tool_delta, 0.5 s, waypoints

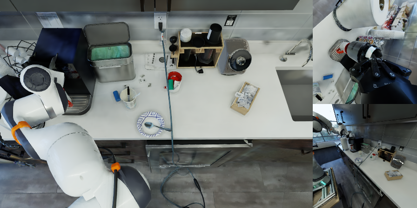R -513 708 489, -52 69 50, -49 -72 49, 0. Camera 1061, 0 89 45, 100 0 0

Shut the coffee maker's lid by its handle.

R503484499503500499501
